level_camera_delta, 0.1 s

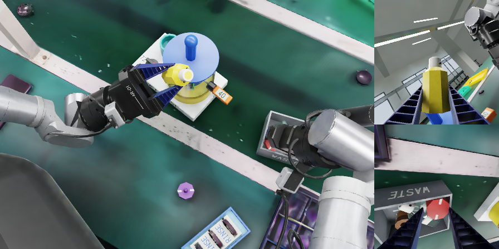R 214 811 226, -19 96 21, -92 -25 31, 46. L -23 646 321, 83 -53 15, 49 60 -63, 42. Camera 869, 0 95 32, 100 0 0

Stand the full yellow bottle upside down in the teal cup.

R500500500500500500501 L500500500500500500488
